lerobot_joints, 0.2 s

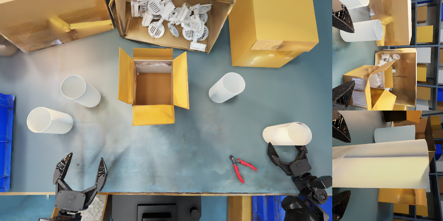R joints 10 -26 -31 -44 -31 -36 73, 333 -518 40, 92 37 -14, 38 -93 0, 92. L joints 72 7 7 -150 9 -4 -6, 278 221 219, 96 -16 -22, -16 -99 2, 92. Camera 308 1 871, 16 -5 -99, 0 -100 5
{"right_j1.pos": 9.7, "right_j2.pos": -26.4, "right_j3.pos": -31.3, "right_j4.pos": -43.8, "right_j5.pos": -31.2, "right_j6.pos": -36.4, "right_j7.pos": 73.3, "right_grip.pos": 100, "left_j1.pos": 72.3, "left_j2.pos": 6.7, "left_j3.pos": 7.0, "left_j4.pos": -149.9, "left_j5.pos": 8.9, "left_j6.pos": -3.7, "left_j7.pos": -6.3, "left_grip.pos": 100}

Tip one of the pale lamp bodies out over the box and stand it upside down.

{"right_j1.pos": 7.2, "right_j2.pos": -26.0, "right_j3.pos": -29.7, "right_j4.pos": -43.4, "right_j5.pos": -29.4, "right_j6.pos": -35.7, "right_j7.pos": 71.1, "right_grip.pos": 100, "left_j1.pos": 72.3, "left_j2.pos": 6.7, "left_j3.pos": 7.0, "left_j4.pos": -149.9, "left_j5.pos": 8.9, "left_j6.pos": -3.7, "left_j7.pos": -6.3, "left_grip.pos": 100}
